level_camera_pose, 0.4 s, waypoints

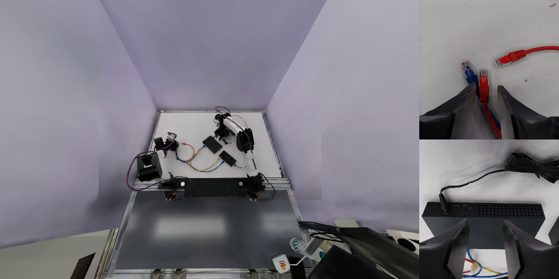R 76 899 557, 0 100 0, 68 0 -73, 36. L -296 908 499, 44 49 75, 87 -2 -49, 27. Camera 954, -1 86 52, 100 1 0
R519725389500600500568500427036 L426727375544549575587498451027

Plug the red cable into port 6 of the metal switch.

L424733374538555575590499456023
